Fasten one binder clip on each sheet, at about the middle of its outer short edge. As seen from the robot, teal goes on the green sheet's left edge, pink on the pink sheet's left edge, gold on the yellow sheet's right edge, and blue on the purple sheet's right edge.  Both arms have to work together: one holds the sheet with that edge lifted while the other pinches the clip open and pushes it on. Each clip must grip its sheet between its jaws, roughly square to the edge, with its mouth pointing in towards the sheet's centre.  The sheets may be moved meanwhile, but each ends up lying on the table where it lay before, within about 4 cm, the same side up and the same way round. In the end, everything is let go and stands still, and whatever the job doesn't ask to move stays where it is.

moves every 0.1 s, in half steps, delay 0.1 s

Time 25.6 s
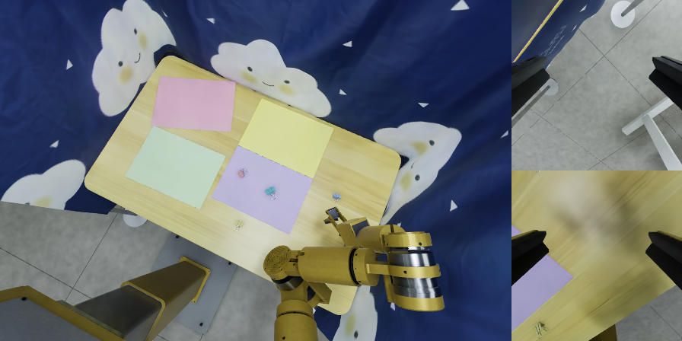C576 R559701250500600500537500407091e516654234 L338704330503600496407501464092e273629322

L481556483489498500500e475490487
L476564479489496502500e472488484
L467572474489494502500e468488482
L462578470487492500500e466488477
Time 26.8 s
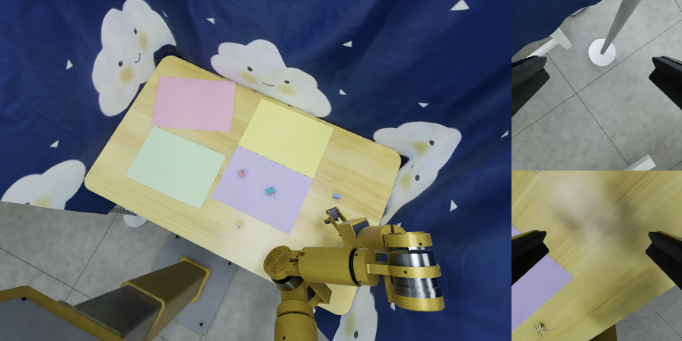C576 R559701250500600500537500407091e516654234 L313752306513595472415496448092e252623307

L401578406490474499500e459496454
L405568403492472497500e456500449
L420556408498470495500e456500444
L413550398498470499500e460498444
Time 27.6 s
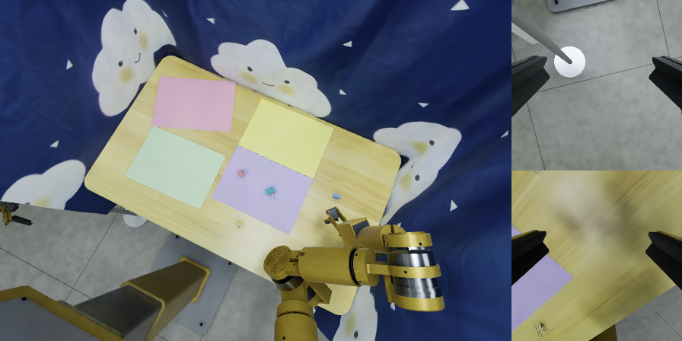C576 R559701250500600500537500407091e516654234 L279776265528593475439496421092e236621286

L436508386502472507500e474500440
L443502391502474507500e479498446
L449492385500480506500e480498442
L455490398501480509500e482498443
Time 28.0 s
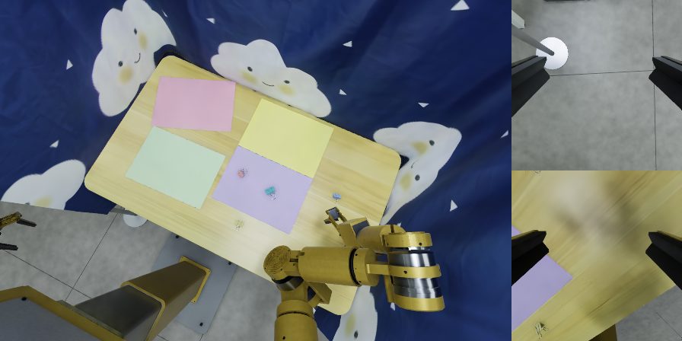C576 R559701250500600500537500407091e516654234 L266777240529594482456497410092e231621273

L463488406501482509500e487498447
L472486416501482509500e489500452
L475486426502486507500e491500459
L481486438502488507500e493500466
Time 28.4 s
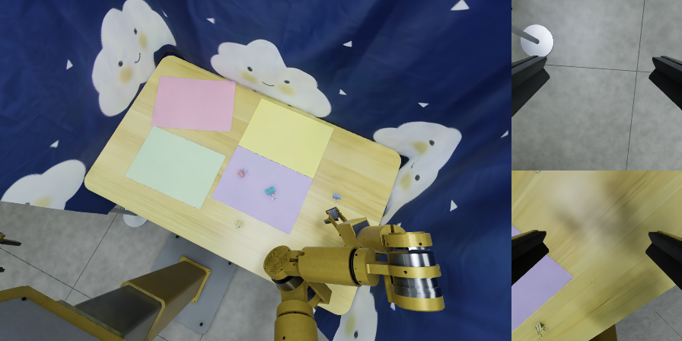C576 R559701250500600500537500407091e516654234 L260774224526596486466496406092e228621264

L484488450500492506500e495500473
L489490464499492504500e497500480
L493494478e498500489
L495498490e499502496
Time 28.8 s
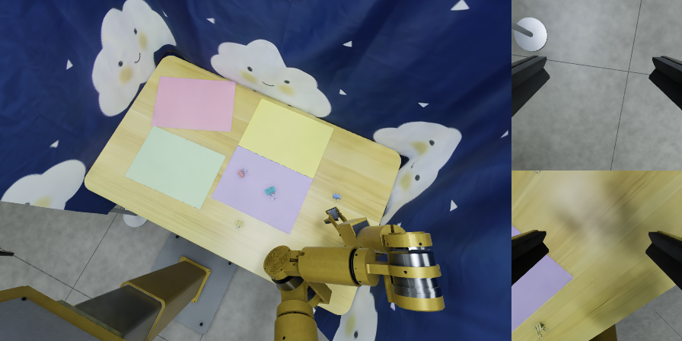C576 R559701250500600500537500407091e516654234 L258772216524596488472495404092e228621259

hold
hold
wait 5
L504502501e501502498
L513502500500494500500e500504494
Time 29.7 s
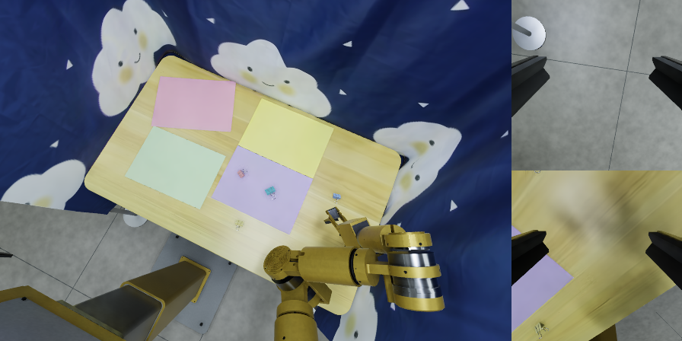C576 R559701250500600500537500407091e516654234 L257772215523597488472495404092e227621258

L526506498499486497500e499506485
L541508497498482493500e499510478
L556510498497476490500e499514472
L569512497495472490500e501518466
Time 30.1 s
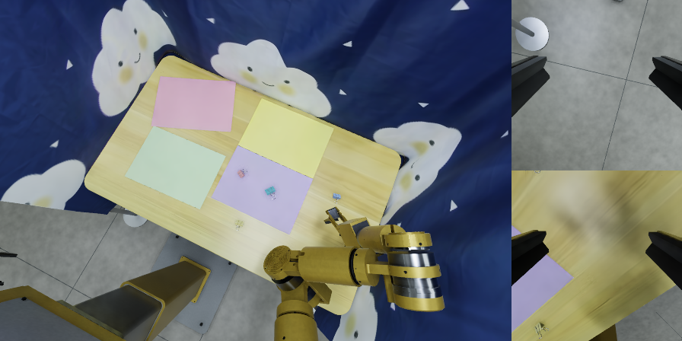C576 R559701250500600500537500407091e516654234 L264773215527596490483494402092e227623255

L585514500493468489500e503524461
L599514503492462487500e504528457
L613514505491458484500e506534451
L624512508490458482500e510540448
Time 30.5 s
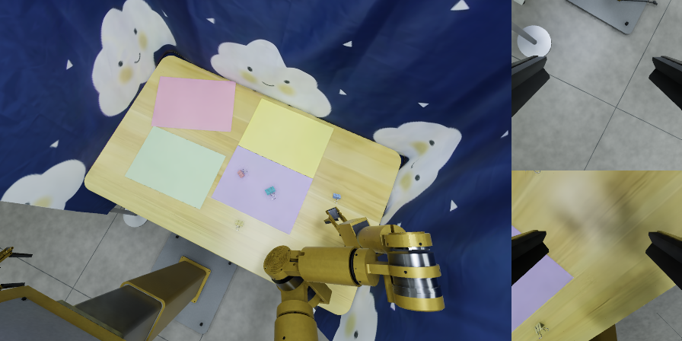C576 R559701250500600500537500407091e516654234 L284776214539592493511487401092e228629246

L640508513486456478500e515546446
L652504515485454476500e519552445
L662498521484454473500e525558445
L670490523480456472500e532562445
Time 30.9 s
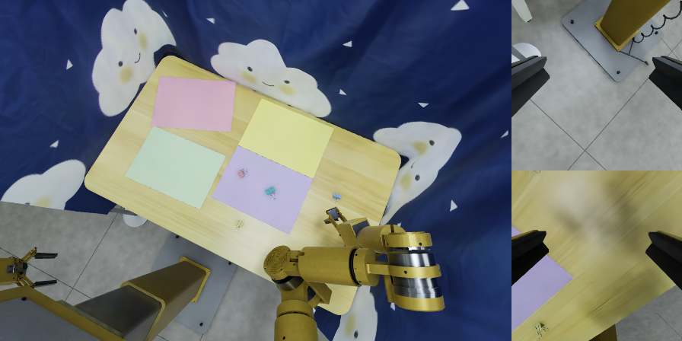C576 R559701250500600500537500407091e516654234 L310777216553584497537474411092e231637237

L679482529479456469500e537566447
L685472535475456468500e543570449
L689460536474462465500e551570452
L690450545472462465500e558572457
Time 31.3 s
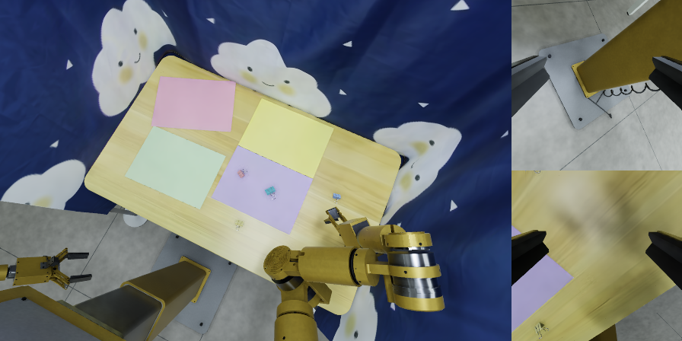C576 R559701250500600500537500407091e516654234 L346772220571571502554449433092e239650227

L690438543473466463500e563572459
L687426548473468463500e568572464
L681416546471474462500e573568468
L674408548471476462500e577566474
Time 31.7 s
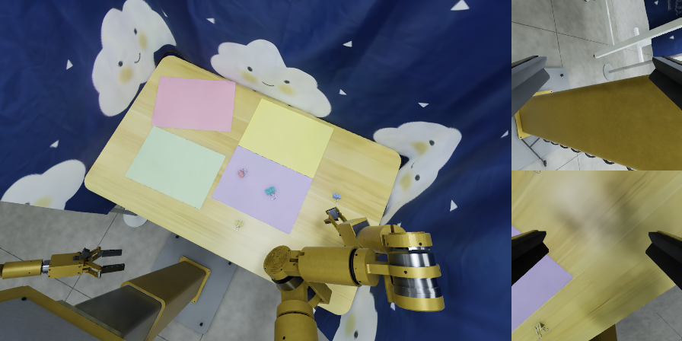C576 R559701250500600500537500407091e516654234 L389757229587549507548420465092e254666219

L663400549473480463500e579562481
L652392543472484465500e577556485
L639390544471486467500e578552489
L627390538475490468500e576546495
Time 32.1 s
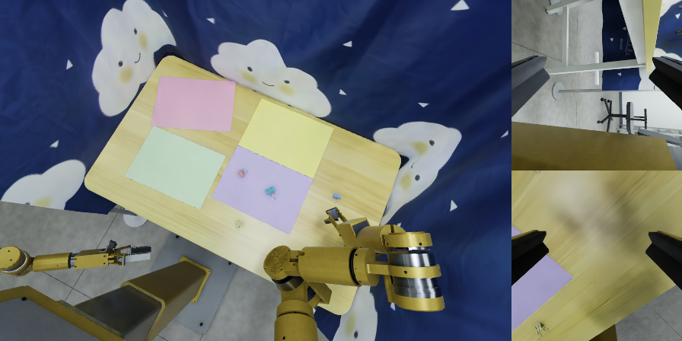C576 R559701250500600500537500407091e516654234 L419736237596527510528405489092e269678215

L615390536478494471500e571542502
L600394529480496474500e566536506
L586400526483498475500e557532512
L570412518486500478500e552526510
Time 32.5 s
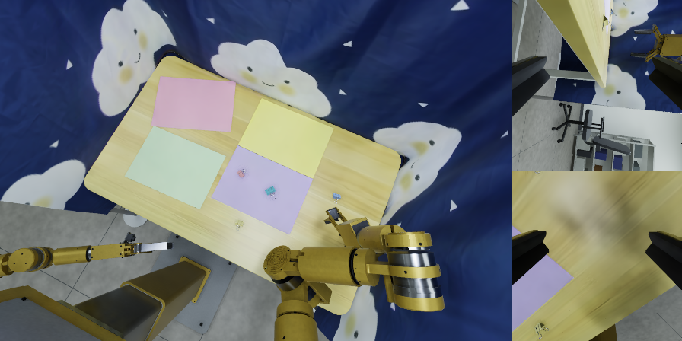C576 R559701250500600500537500407091e516654234 L440715242599510510510401506092e282685214

L558424522487498483500e547518504
L544438513492500487500e537514502
L531454509495500490500e527510501
L517474506496500494500e516506502
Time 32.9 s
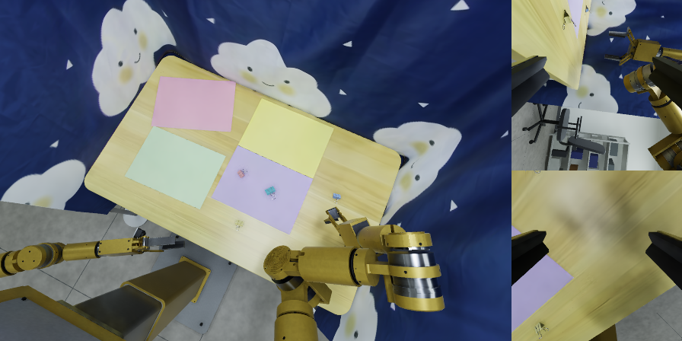C576 R559701250500600500537500407091e516654234 L449702245599501510500401514092e290688215

L508490503e506502500
hold
hold
hold
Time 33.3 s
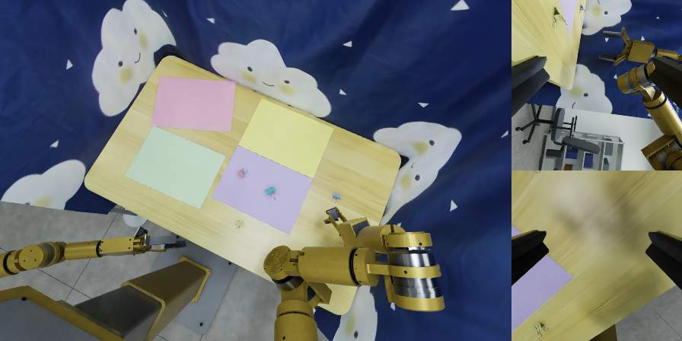C576 R559701250500600500537500407091e516654234 L450701245599500510499401515092e291688215

hold
R483496511500498500460
R467492522500498500460
R447486537500496500462e429464515
R435484547500494500481e414454515
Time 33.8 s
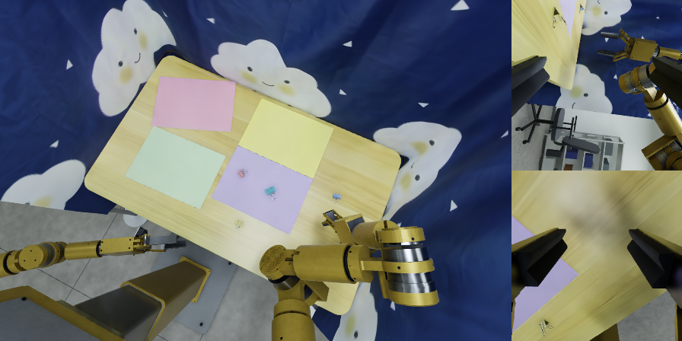C576 R556700252501600500537499407054e512652235 L450701245599500510499401515092e291688215

R419480556502492501500
R424480554502492501500
R439484542502494501500
R453488532
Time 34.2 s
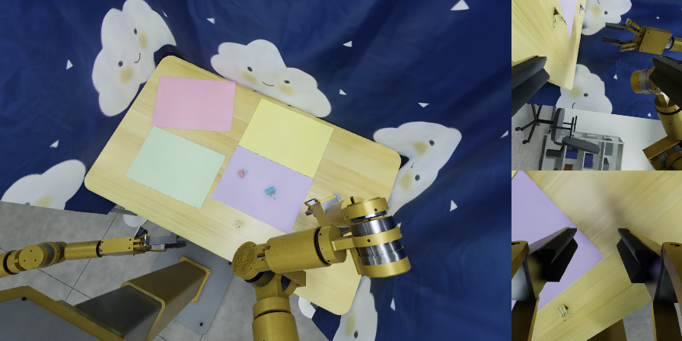C576 R540696263501600500541500409041e498645236 L450701245599500510499401515092e291688215

R475494517
R490498505
hold
hold
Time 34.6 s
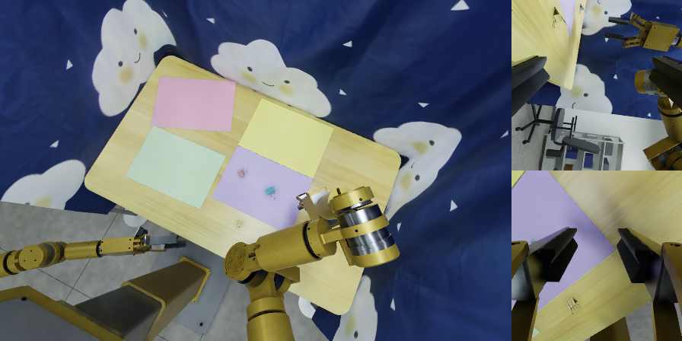C576 R537695265501600501541500409041e495643236 L450701245599500510499401515092e291688215

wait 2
R499498508501498498500e500500500
R498494531503494497500e502498501
R492488559506490494500e504494501
R483480585510486491500e503492503
R468478603512482489500e505490504
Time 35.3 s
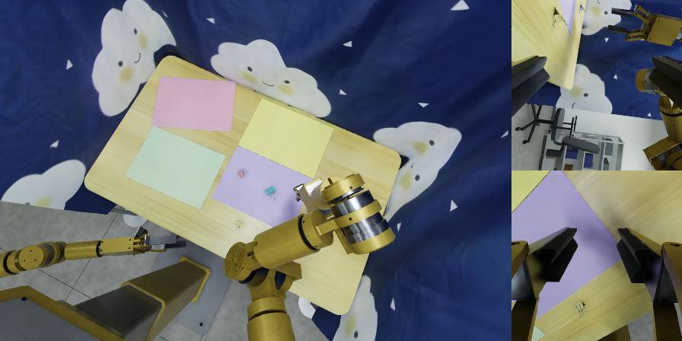C576 R535693277505600505547502412041e495642237 L450701245599500510499401515092e291688215

R450480612514482490500e508490503
R431484612512482491500e509488503
R414494601508480494500e511486506
R401506582505482498500e513486505
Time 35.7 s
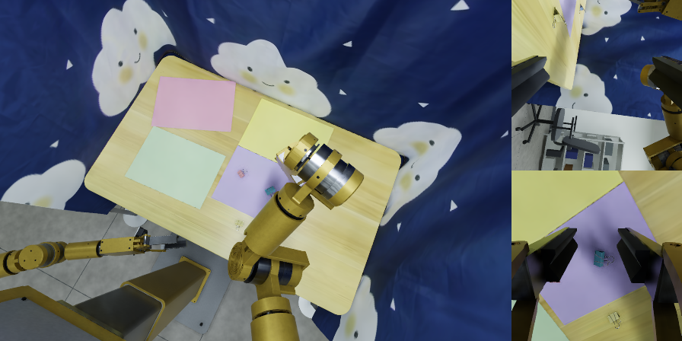C576 R523690298509599514556507418041e497640237 L450701245599500510499401515092e291688215

R393522558502488501500e513488505
R396536536497492503500e513488505
R407550512490498503500e515486505
R420556491488504504500e515486505
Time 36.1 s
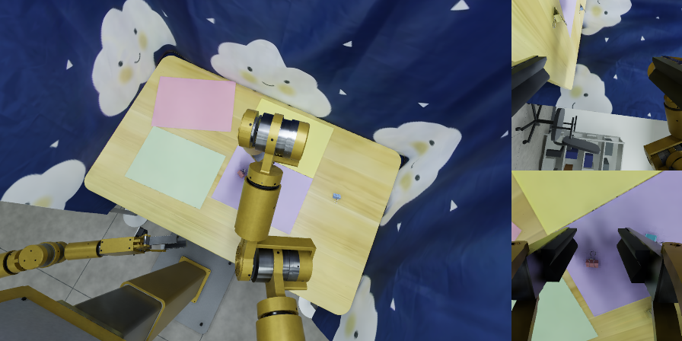C576 R498697309505599514561508421041e499638238 L450701245599500510499401515092e291688215

R438558478486506504500e514490503
R457556472486508504500e514490503
R472546471487510502500e512492502
R483536475489510500500e508494501
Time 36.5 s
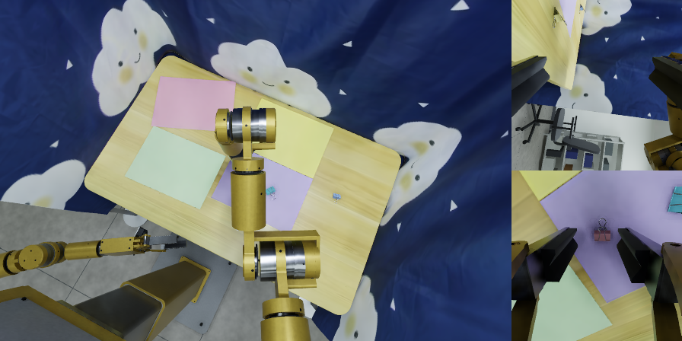C576 R487709304503600504556502417041e502636239 L450701245599500510499401515092e291688215

R491520484494506500500e504498499
R498508493e504502499
hold
hold
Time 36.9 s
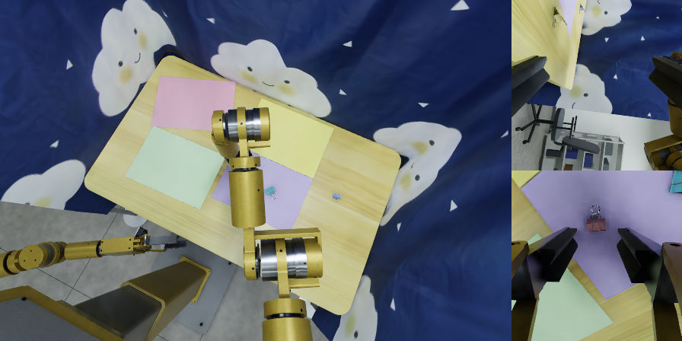C576 R486711301503600501553499415041e503635239 L450701245599500510499401515092e291688215

hold
hold
R502506501 L500498500500500500460
R502510501500498500500 L500498500500500500460
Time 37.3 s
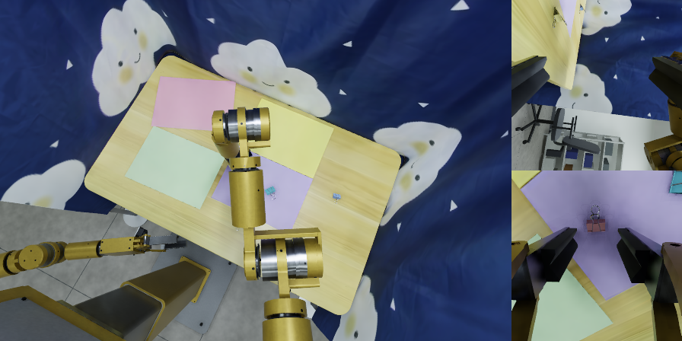C576 R486711302503600501553500415041e503635239 L450701245599500510499401515087e292688215

R499526502500494500500 L500500500500500500460
R499540502500492500500 L500502500500500500473
R499538497500494500500 L500500500500500500490
R501530498
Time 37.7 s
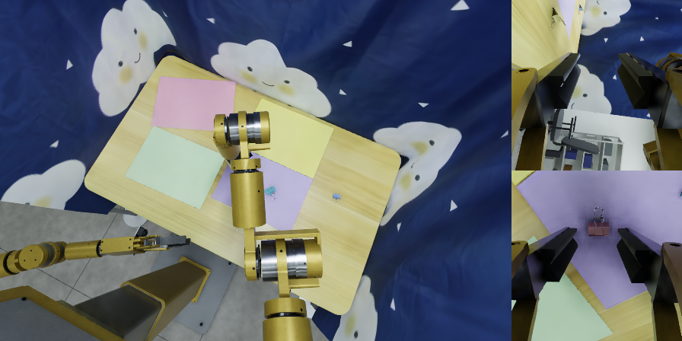C576 R486718302503600501557500418041e503637238 L451701246599500510498401515036e292688215

R500528500 Le493504513
R501528498 Le493506514
R501520498 L499500496
R501512498e510498501
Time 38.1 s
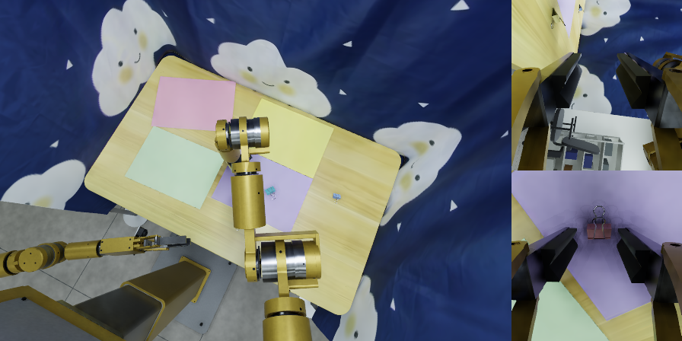C576 R486723302503600502557500418041e503640238 L451701246599500510498401514036e291689216

R500506500e510496501
R506500502
R500500500500498500476
R500500500500498500476
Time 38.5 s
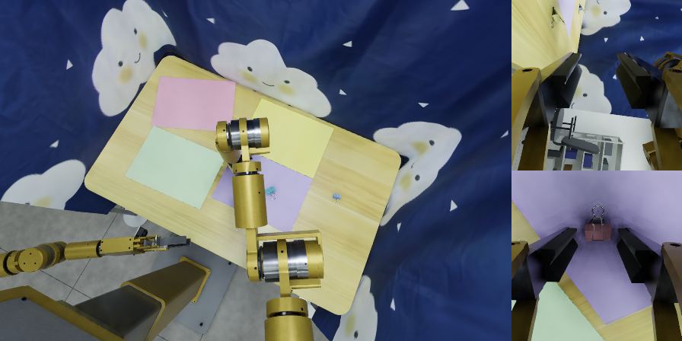C576 R486723302503600502557500418033e504640238 L451700246599500510498401515036e291689216

R501500498500500500484
hold
hold
hold
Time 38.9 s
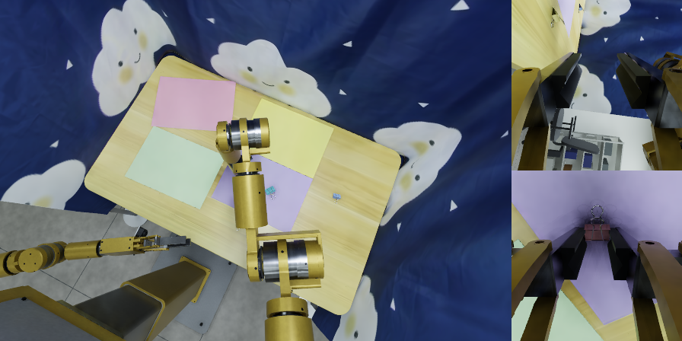C576 R486723302503600502557500418022e504639238 L451700246599500510498401515036e291689217

R500486500500500500506
R500470500
R495454496
R488444492
R478440484
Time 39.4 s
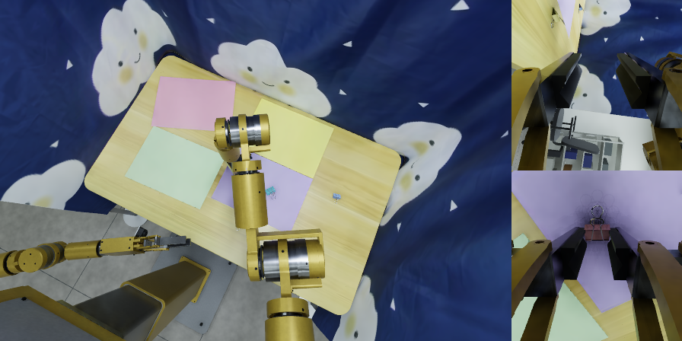C576 R485716300503600501557499418022e504638238 L451700246599500510498401515036e291689217

R471440475
R471448475
R474456478
R485476488
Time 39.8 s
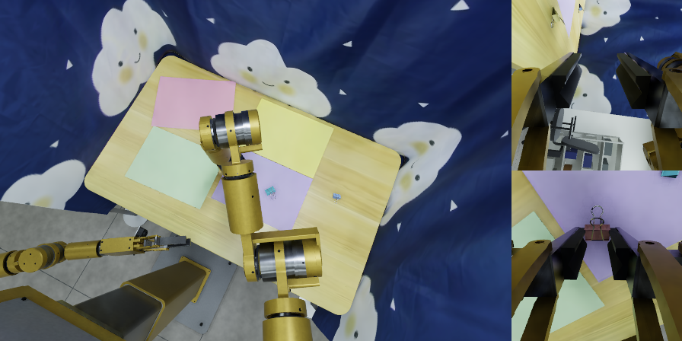C576 R481706295503600501557499418022e503637238 L451700246599500510498401515036e291689217

R496494499e508494503 Le497504509
R500500500e509494503 Le497504509
R504498501 L499500496
hold
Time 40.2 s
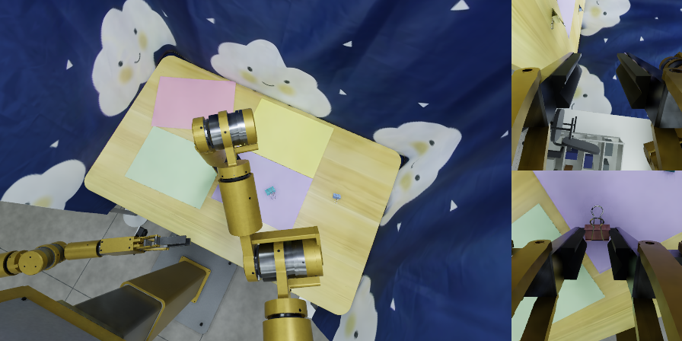C576 R479704295503600502558500418022e503636238 L451700246599500510498401514036e291689218

hold
hold
hold
hold
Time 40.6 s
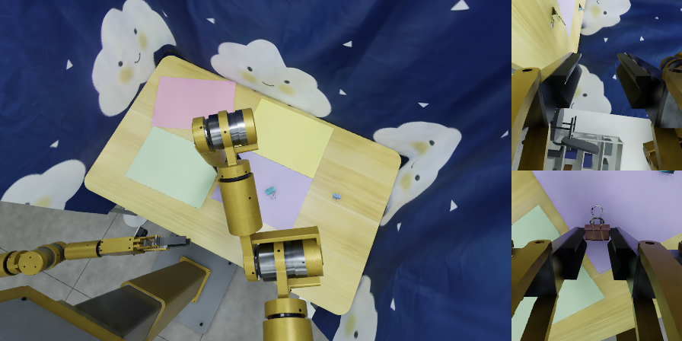C576 R479704295503600502558500418022e503636238 L451700246599500510498401515036e291689218

hold
R498500493498488499500
R495500485497478501500
R488498473497458503500
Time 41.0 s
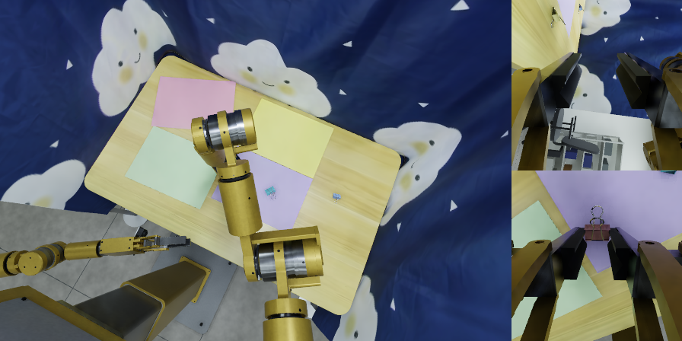C576 R478704293502600501564499423022e504637238 L450700246599500510498401515036e291689218

R488498462495440502500
R488500456495434502500
R487500453495430502500
R487500453493428502500
